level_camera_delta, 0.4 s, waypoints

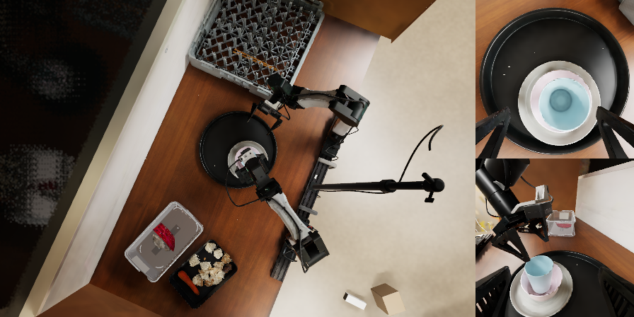R 86 1310 258, -58 6 -81, -81 2 58, 94. L 43 1366 112, -31 82 48, 84 0 54, 93. Camera 1511, 0 100 9, 100 0 0

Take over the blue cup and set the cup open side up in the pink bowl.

R500501500500500500499 L419479427500468499501
